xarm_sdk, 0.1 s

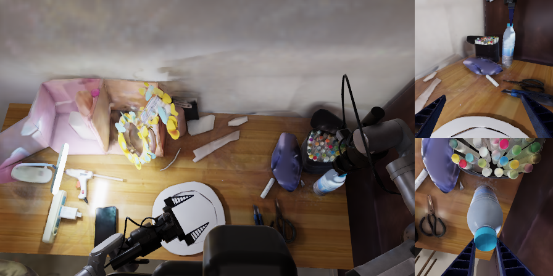R 385 -414 230, 0 1 -100, 24 -97 0, 29. L 268 61 167, 51 -86 -4, -86 -51 0, 103. Camera 61 53 1311, 38 -1 -93, 1 -100 2
right.set_servo_cartesian([385.1, -413.8, 230.1, -179.7, -0.3, 13.9])
right.set_gripper_position(237)
left.set_servo_cartesian([268.2, 61.2, 167.2, -177.2, -87.8, -62.2])
left.set_gripper_position(846)

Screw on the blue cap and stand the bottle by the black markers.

right.set_servo_cartesian([385.3, -414.1, 224.1, -180.0, -0.2, 14.0])
right.set_gripper_position(0)
left.set_servo_cartesian([268.2, 61.2, 167.1, -177.4, -87.8, -62.0])
left.set_gripper_position(850)
